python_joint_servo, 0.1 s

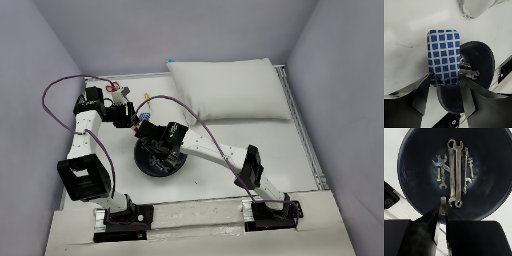R joints 66 130 133 -67 7 13, 207 160 161, 27 36 -89, 79 -61 0, 8. L joints 11 93 79 -55 41 12, 345 270 166, 39 -59 -71, -27 -81 53, 51. Camera -111 41 969, 47 -1 -88, -3 -100 -1
right.servo_j([1.157, 2.261, 2.325, -1.169, 0.114, 0.220])
right.gripper.move(0.008)
left.servo_j([0.193, 1.625, 1.376, -0.957, 0.717, 0.217])
left.gripper.move(0.051)

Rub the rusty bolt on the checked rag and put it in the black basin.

right.servo_j([1.173, 2.348, 2.334, -1.116, 0.098, 0.195])
right.gripper.move(0.000)
left.servo_j([0.240, 1.640, 1.413, -0.962, 0.657, 0.310])
left.gripper.move(0.012)
